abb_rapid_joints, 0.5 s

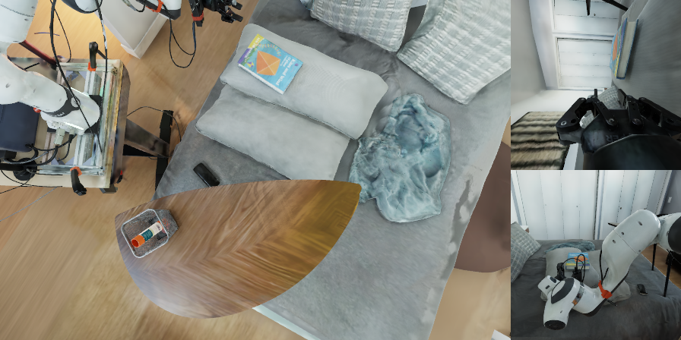R joints 43 67 12 -74 -108 91 48, 664 416 -142, 89 -46 1, 0 -4 -100, 51. Camera 742 -342 622, 0 13 -99, 100 2 0
MoveAbsJ [43.2,66.7,11.7,-74.3,-108.1,91.2,47.9], vmax, fine, tool0;
g_MoveTo 51.2;

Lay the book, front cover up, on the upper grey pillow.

MoveAbsJ [42.8,61.0,12.9,-81.7,-105.9,90.7,49.9], vmax, fine, tool0;
g_MoveTo 51.1;
